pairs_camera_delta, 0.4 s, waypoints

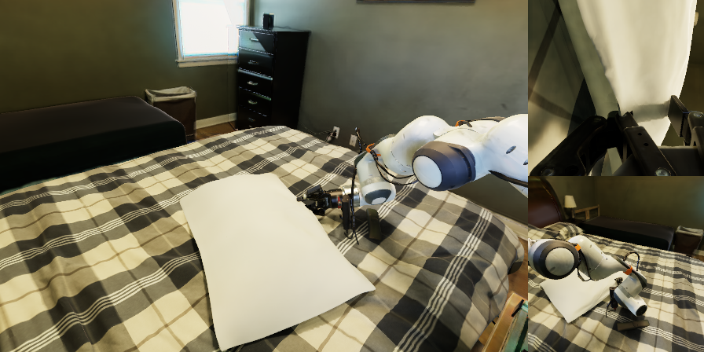R 141 108 1062, -98 15 13, -20 -84 -51, 40. Camera 747, 6 -86 -51

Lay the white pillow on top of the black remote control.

position x=+56 y=-59 z=-26 rotation rx=-0.7 ry=+1.8 rz=+2.7 grip=-40
